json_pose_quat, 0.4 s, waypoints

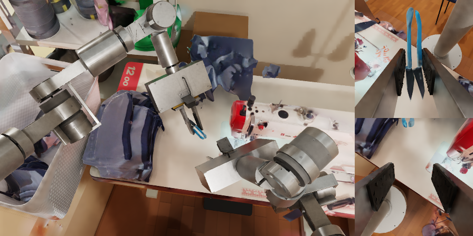R 380 -92 246, 47 22 -86, 54 -84 7, 46. L 474 -21 218, -53 -45 -72, -62 79 -3, 20. Camera 66 -30 930, 52 8 -85, 15 -99 0
{"right": {"position": [0.380, -0.092, 0.246], "rotation": [0.040, -0.922, -0.280, -0.266], "gripper": 0.046}, "left": {"position": [0.474, -0.021, 0.218], "rotation": [0.349, 0.296, -0.879, 0.136], "gripper": 0.020}}

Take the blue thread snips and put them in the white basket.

{"right": {"position": [0.383, -0.092, 0.246], "rotation": [0.042, -0.921, -0.282, -0.267]}, "left": {"position": [0.517, 0.097, 0.226], "rotation": [0.285, 0.302, -0.897, 0.149], "gripper": 0.000}}
